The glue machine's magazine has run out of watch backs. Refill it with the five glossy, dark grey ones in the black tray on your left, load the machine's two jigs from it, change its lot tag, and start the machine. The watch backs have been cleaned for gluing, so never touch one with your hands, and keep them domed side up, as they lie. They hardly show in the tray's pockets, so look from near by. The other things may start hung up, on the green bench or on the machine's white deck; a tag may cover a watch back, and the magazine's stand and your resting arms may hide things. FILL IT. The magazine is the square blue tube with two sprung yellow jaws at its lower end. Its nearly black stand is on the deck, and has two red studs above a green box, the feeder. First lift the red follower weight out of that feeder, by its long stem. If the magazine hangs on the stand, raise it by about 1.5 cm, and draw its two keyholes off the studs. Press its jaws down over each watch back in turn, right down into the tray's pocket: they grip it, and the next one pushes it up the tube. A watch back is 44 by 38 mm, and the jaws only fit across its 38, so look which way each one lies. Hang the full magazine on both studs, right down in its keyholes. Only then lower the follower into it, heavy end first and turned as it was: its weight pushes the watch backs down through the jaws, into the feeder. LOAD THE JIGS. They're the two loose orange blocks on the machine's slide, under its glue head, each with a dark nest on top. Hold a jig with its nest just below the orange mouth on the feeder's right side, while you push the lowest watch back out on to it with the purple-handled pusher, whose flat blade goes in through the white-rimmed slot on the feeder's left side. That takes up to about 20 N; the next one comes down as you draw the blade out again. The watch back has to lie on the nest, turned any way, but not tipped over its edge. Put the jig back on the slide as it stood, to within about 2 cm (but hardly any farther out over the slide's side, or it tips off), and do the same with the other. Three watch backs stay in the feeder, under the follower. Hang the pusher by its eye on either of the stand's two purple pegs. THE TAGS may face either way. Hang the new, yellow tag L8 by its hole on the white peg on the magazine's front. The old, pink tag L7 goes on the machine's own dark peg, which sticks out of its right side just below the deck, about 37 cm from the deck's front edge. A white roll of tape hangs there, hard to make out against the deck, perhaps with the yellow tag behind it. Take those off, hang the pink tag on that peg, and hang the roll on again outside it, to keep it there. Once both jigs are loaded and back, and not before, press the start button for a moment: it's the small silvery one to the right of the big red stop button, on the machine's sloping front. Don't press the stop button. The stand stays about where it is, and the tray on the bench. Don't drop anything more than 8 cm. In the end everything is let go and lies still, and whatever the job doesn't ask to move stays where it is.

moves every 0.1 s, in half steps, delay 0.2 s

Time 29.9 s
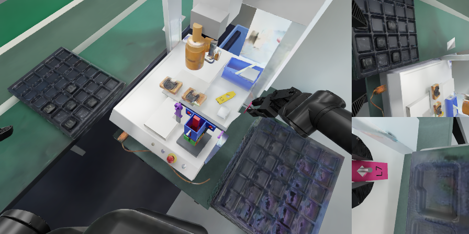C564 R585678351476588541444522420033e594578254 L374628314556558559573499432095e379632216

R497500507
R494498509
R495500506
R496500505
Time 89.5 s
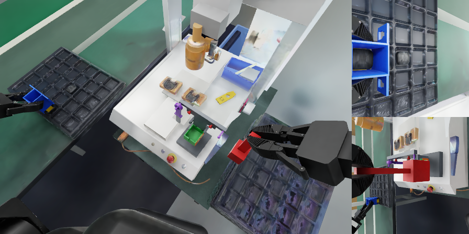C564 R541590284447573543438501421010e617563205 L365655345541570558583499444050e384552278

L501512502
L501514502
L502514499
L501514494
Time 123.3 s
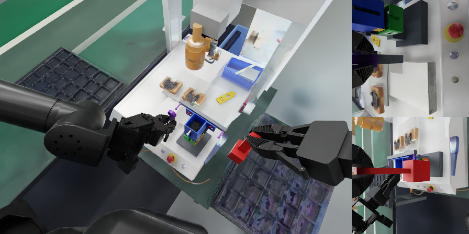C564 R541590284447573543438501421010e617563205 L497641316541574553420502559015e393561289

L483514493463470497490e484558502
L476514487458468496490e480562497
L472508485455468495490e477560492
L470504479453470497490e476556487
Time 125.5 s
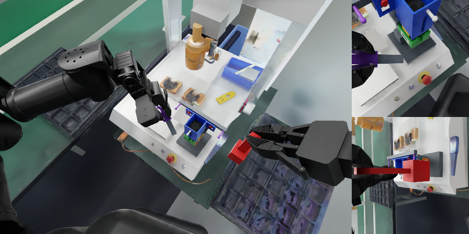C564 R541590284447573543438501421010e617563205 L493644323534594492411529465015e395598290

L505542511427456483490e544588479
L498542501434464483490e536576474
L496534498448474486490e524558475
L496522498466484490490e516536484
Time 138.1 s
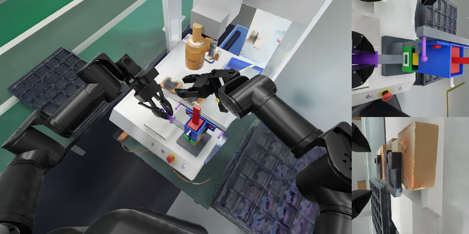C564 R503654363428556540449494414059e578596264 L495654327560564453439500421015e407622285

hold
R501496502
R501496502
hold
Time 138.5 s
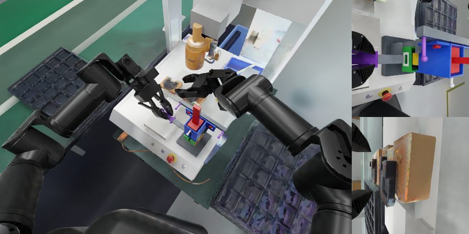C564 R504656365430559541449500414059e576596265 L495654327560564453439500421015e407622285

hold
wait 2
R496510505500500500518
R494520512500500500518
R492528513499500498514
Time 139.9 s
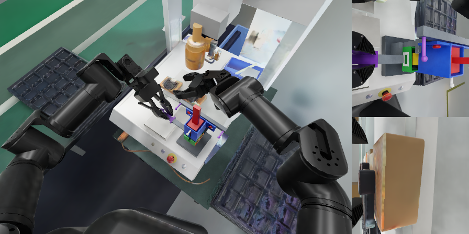C564 R501662369431559542448500414079e569599267 L495654327560564453439500421015e407622285

R499510498499500498470
R499504498500500500475
R497504500500498500486
R497502500500498500485
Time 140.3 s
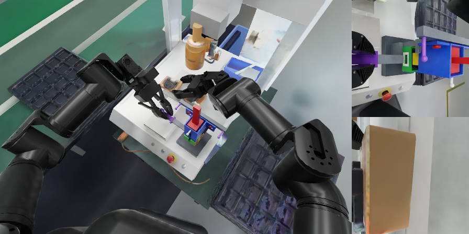C564 R501664369431559542448500414065e567600267 L495654327560564453439500421015e407622285

R499502498500500500485
R499494491
R496484483
R494476482
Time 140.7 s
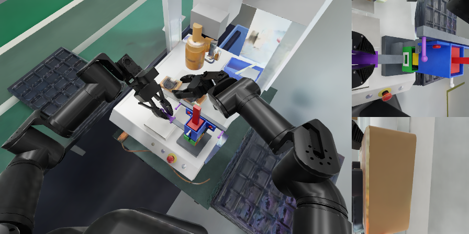C564 R501664369431559542449501414065e567599267 L495654327560564453439500421015e407622285

R493468483
R494468485
R496476491
R495478489
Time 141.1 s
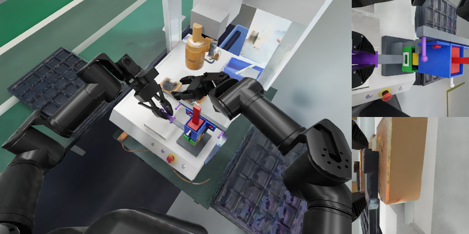C564 R500661365431560541449500414065e573598266 L495654327560564453439500421015e407622285

R496476483
R493472480
R493472480
R493474480
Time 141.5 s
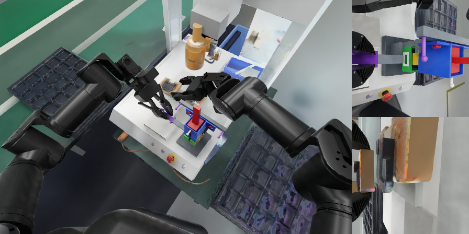C564 R500657362431560541448500414065e577596264 L495654327560564453439500421015e407622285

R494476485
R495484493
R497490500
R500494503
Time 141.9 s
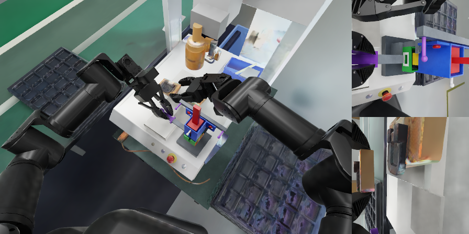C564 R499654358431560541449500414065e580594263 L495654327560564453439500421015e407622285

R500494503
R500494503
R500494503
R500494503
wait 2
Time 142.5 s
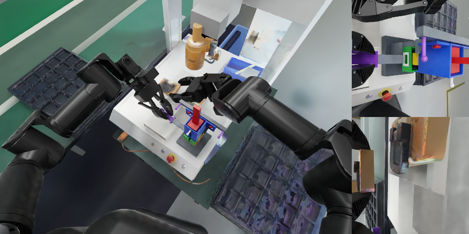C564 R498653358431560541449500414065e580594263 L495654327560564453439500421015e407622285

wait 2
R508498497e507500495
R529494492500502503490e524502485
R556488482499506506490e548504468
R582482471499508508490e569506448
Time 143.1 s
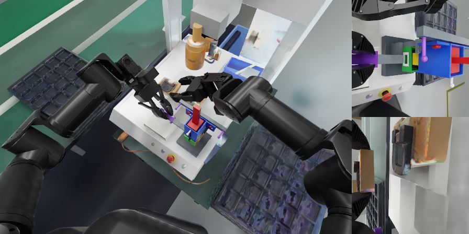C564 R500652358431559542449500414065e582594261 L495654327560564453439500421015e407622285

R601472460500508510490e582506432
R618464448501510509490e589502412
R628460435502510506490e590498396
R628454421502510503490e586490382
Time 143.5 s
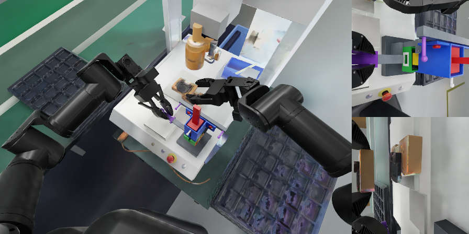C564 R518647352430555546443497418065e596594250 L495654327560564453439500421015e407622285

R625450413506510498490e576482372
R613450404507508495490e562476367
R600456399506508491490e547470370
R584462401505506489490e533466378
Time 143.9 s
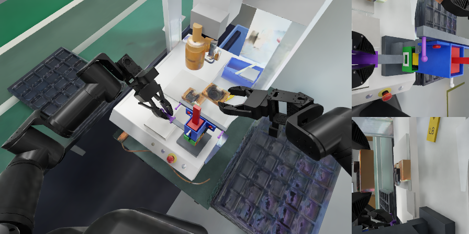C564 R545637337434553553437499422065e612591226 L495654327560564453439500421015e407622285

R564468407503504488490e519464393
R547478422501504487490e510466411
R530486439500502490490e504474436
R513492464e500484463
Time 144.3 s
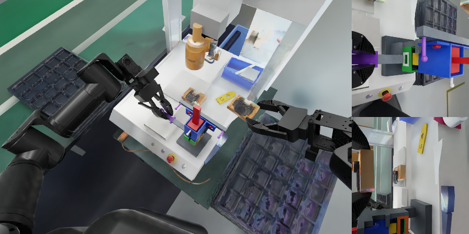C564 R563629318441556558433506426065e619585203 L495654327560564453439500421015e407622285

R503500483e500494486
R498502494
R498504497
R498504497
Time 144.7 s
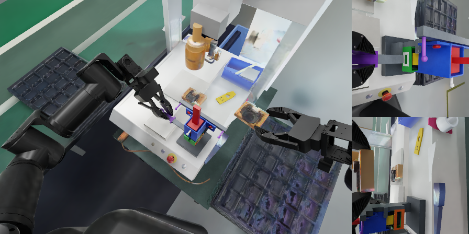C564 R566627312443557559433509426065e619582195 L495654327560564453439500421015e407622285

R498504497
R498504497
hold
hold
hold
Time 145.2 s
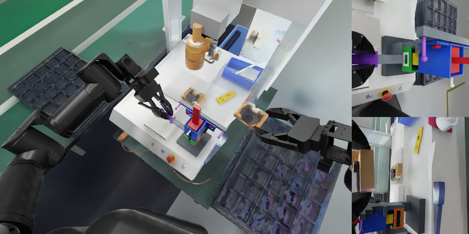C564 R566628312443557558433509426065e619582195 L495654327560564453439500421015e407622285

R489524495499500498490e500506503
R459584480494498499490e499518508
R419644455491494501490e499534513
R388668425487490507490e497546512
R386646412487492509490e495544506
R417592432491494509490e497530502
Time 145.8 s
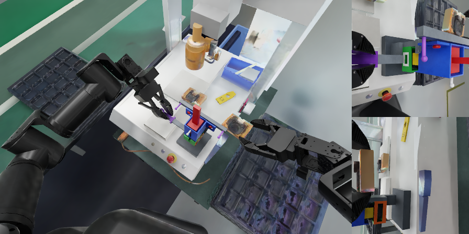C564 R556646307442559556434507425065e619586196 L495654327560564453439500421015e407622285

R460538465496496505490e497512500
R491508491
hold
hold
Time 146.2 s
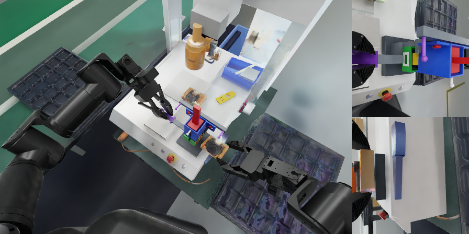C564 R542662296438559552437500423065e618591197 L495654327560564453439500421015e407622285

hold
R495502506500504500490
R488504514500508500490 L502502499
R480502514 L503502498
R479500512 L505502497501500502490e490480510
R483498514 L505502497e488476511
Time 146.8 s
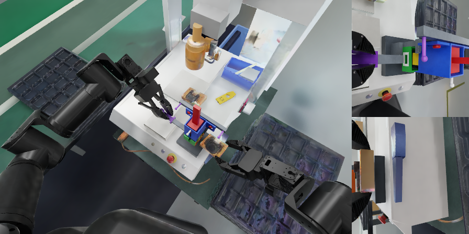C564 R542663297440559554434501425065e618592198 L495654327560564453439500421015e407622285

R486498515 L500500497
R489494513 L507500495
R493492510 L510500493
R493490510 L511498492
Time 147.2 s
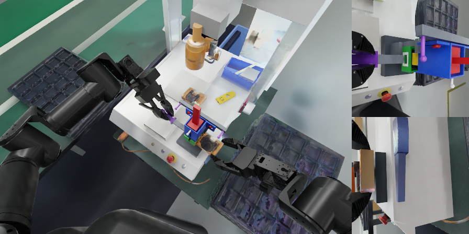C564 R538663299439559553434500425065e618594202 L496655326560565453439500421015e405619286

R491490509 L513498491e496486508
R495492506 L515500487e496484508
R498496504 L517500486
R497498502 L513500488
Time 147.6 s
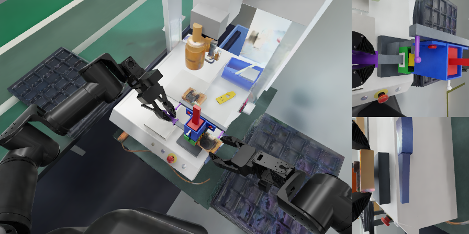C564 R537662301440559554434500425065e617595203 L498655325560565454439500421015e405618287

R497498502 L513500488
R500498503 L517498486
L520498483
L520498483
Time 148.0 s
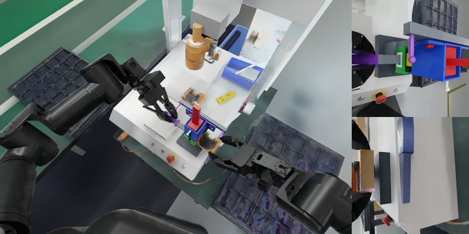C564 R536662301439559554434500425065e617595203 L499655323560566454440499420016e404618287

L522498482e503492508
L522498482e503490508
L510498490
L510498493
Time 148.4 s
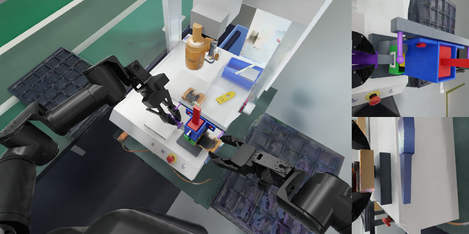C564 R536661301439559554434501425065e617595203 L503655321560565454439499421016e405617287

L508500494
L510500493
L509500491
L509500491
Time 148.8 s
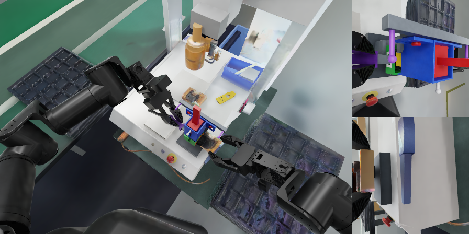C564 R536661301439559554434500425065e617595203 L504655320560565454439500421016e405617288

L508500494
L505500497
L505500497
L507500495
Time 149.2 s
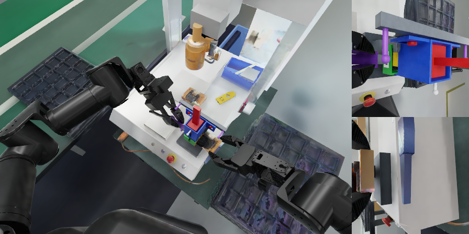C564 R536661301439559554434500425065e617595203 L505654319560565454439500421016e405617288

L507500495
L507500495
L507500495
L505500494
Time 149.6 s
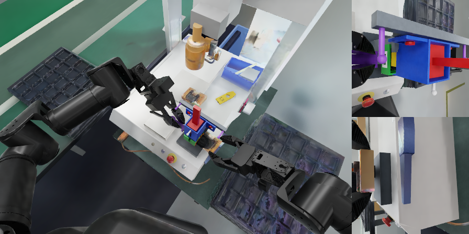C564 R536661301439559554434500425065e617595203 L506654318560565454439500421016e405617288

L505500494
L505500497
L505500497
L507500495
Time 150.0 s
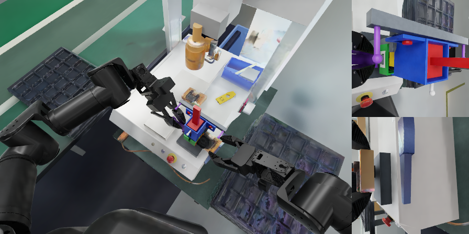C564 R536662301439559554434500425065e617595203 L507654317560565454439500421016e406617288

L507500495
L507500495
L503500498
hold
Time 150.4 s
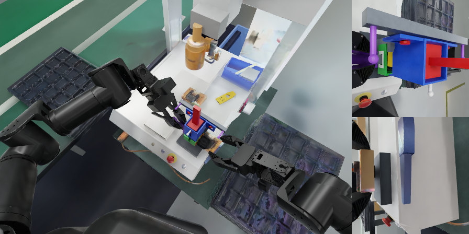C564 R536662301439559554434500425065e617595203 L507654317560565454439500421016e406617288

hold
hold
R502502496 L492500506
R504504495 L482500513
R505506494 L482500516
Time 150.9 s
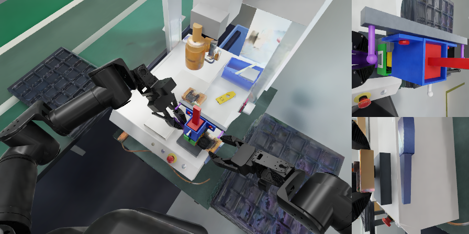C564 R536661301439559554434500425065e617595203 L507654317560565453439500421016e406617288

R507508493 L482500516
R507508493 L480498517
R508508494 L480498517
R510506493 L482500516
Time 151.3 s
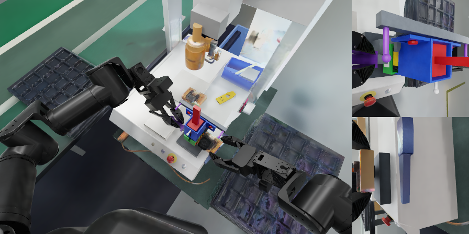C564 R537662301439558554434501425065e617595203 L505655319560565453439500421016e405617288

R511506492 L483500514
R509504491 L482498516
R507504493 L485498513
R506504491 L487498512
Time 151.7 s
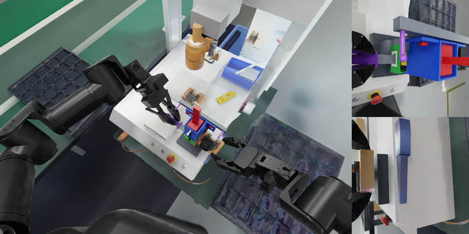C564 R538662300439558554434501425065e618594201 L502655321560565453439500421016e404616288

R506504491 L488498511e496486505
R504502492 L488498511e495486506
R503502493 L488498511
R503502493 L490500510
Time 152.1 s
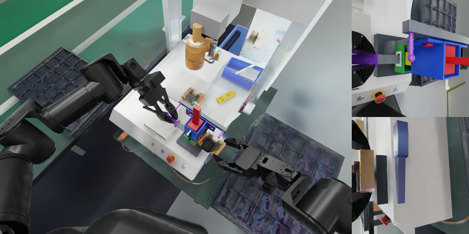C564 R540662299439558554434501425065e618593200 L499655323560565453439500421016e404615288

R504502492 L490500507
R503504493 L492500506
R501504494 L492498506
R501504494 L493498507
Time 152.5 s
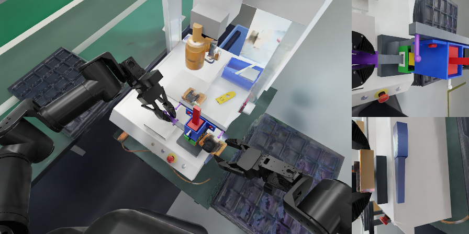C564 R541662298439558554434501425065e618593199 L497655324560565453439500421016e403614288

R503502493 L493498507
R503502493 L495498506
R503502493 L495498506e497486507
R501502494 L493498507e497486507
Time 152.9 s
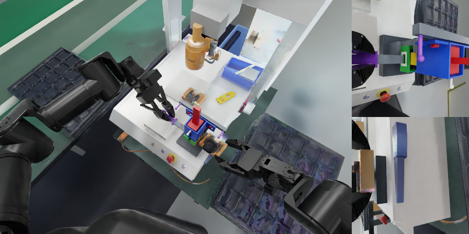C564 R541662298439558554434501425065e618592199 L497655325560565453439499421016e403614288

R501504494 L490500507
R501504494 L492500506
R503504493 L493500505
R503502493 L493500505
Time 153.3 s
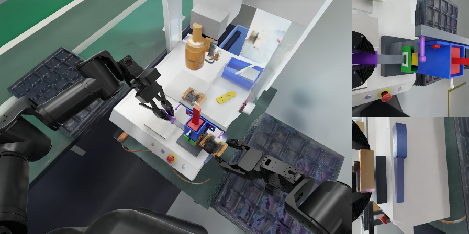C564 R542662298439558554434501425065e618592198 L496655326560565453439500421016e402613289

R503502493 L493500505
R501502494 L492500506
R501504494 L495498506
R499504496 L496498505
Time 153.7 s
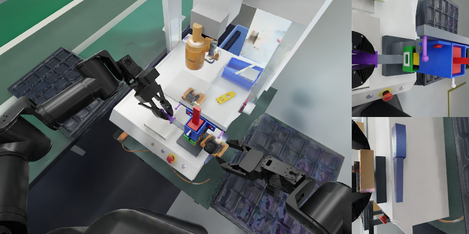C564 R542662297439558554434501425065e618592198 L495655326560565453439500421016e402612289

R499504496
R499502496
R499502496
hold
hold
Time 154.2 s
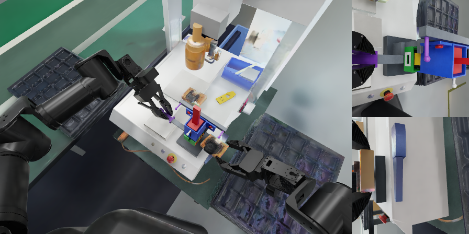C564 R542662297439558554434500425065e618591197 L494655327560565453439500421016e402612289

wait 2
R517486513502502499490e502494499
R556442544505500494490e503478498
R598382575507500490490e505462497
R618334586511504492490e505454494
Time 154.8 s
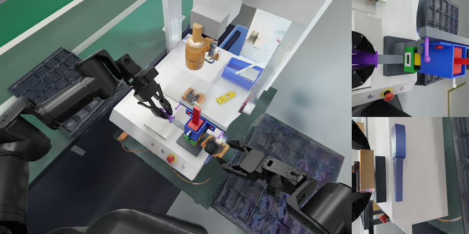C564 R544661298439559553434501425065e618590197 L494655327560565453439500421016e402612289

R602326567512504496490e503458490
R568372540510504497490e501472492
R528438519507502500490e499488496
R506484505
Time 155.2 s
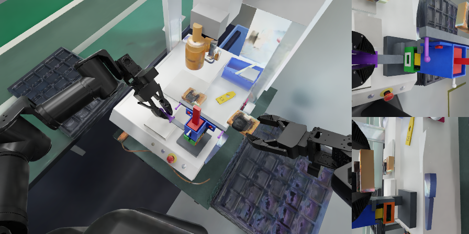C564 R562636309442559556434506425065e619583196 L494655327560565453439500421016e402612289

R501496502
R501496502
R501496502
R501496502
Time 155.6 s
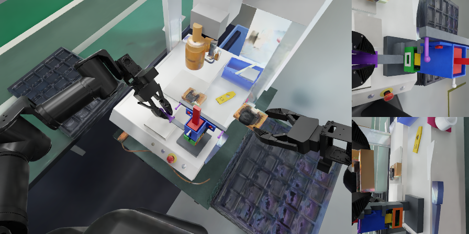C564 R565628311443558558434509426065e619582196 L494655327560565453439500421016e402612289

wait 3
R497502507e500502507
R487506524500500503490e500510527
R472514547500498507490e498522553
R457524567500496510490e494532578
R442532583497496510490e486536601
R424540593496494508490e473536617
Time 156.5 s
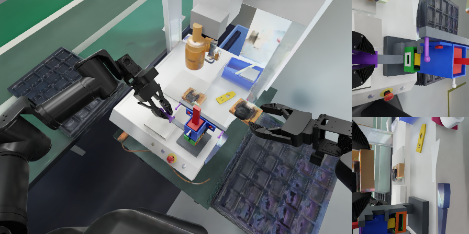C564 R563629316441556558434507425065e619584201 L494655327560565453439500421016e402612289

R405544597496492508490e459536628
R392552597495492506490e444532631
R377554590494490502490e430526629
R370552580495490496490e418520623
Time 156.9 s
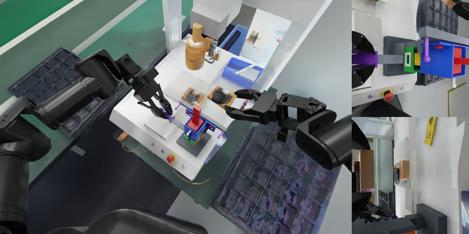C564 R547636334434553553437501422065e614591224 L494655327560565453439500421016e402612289

R368548570497490495490e410514611
R376544557497490492490e408506595
R388538543499490491490e413502577
R406528533500492493490e424500559
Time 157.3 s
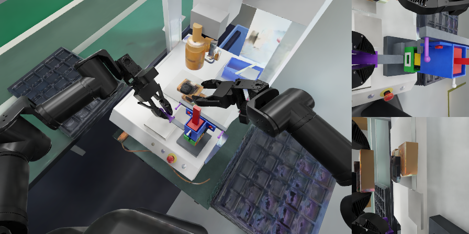C564 R517648352430555545444498417065e596596250 L494655327560565453439500421016e402612289

R430522523500496493490e440498540
R462512515501498494490e465498523
R487504507e487498509
R502502503
